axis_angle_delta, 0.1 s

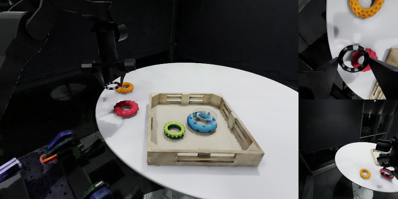R 410 183 95, -1 -1 -100, 80 -60 0, 56. Camera 132 -323 367, 58 62 -52, 73 -68 -1

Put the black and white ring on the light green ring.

position: 0.2 -0.4 0.8; rotation: 0.06 -0.12 -0.99 1.0; gripper: 4.5
